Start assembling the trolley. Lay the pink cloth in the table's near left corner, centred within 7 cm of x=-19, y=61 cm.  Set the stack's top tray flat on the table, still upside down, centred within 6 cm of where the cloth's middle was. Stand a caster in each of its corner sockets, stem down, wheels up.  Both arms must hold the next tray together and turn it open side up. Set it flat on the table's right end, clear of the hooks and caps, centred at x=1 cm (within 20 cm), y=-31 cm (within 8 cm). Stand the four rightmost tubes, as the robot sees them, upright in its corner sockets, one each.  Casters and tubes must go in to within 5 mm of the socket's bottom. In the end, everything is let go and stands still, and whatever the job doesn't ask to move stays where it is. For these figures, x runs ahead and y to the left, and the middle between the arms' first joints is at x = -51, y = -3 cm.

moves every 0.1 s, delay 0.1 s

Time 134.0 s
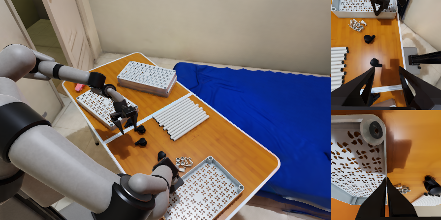C547 R508713340521597515439501579002e483596281 L460688390527581448417493445057e362622426

R498501504 L485497526511506502500
R498501504 L482498526511506503500
R499501503 L487496519508505502500
L490496515507504502500
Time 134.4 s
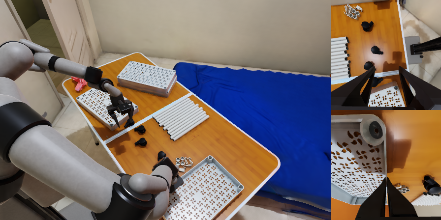C547 R508713341521597515439500579002e483596281 L454688401521588458413497450057e360614428

L491497512506504502500e500481502
L493497508504503502500e501482502
L497496510504502500500
L498496512504501500500
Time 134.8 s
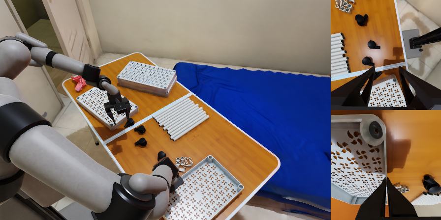C547 R508713341521597516439500579002e483596281 L450687404516592463411497455057e359608429

L498498508
L498498505502501500500
L498498504
L497498505502502501500
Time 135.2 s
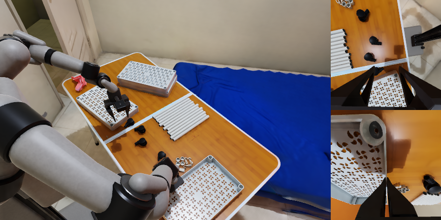C547 R508713341521597516439500579002e483596281 L449686407516593467411499455057e359606429

L497499505e503489500
L499499502e503490500
L502498504
L504497502
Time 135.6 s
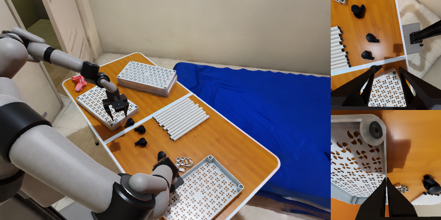C547 R509713341521597516439500579002e483597281 L447687408513594468410498457057e359603429

L504498501
L504498501
L503498501
L503498501
L502498501
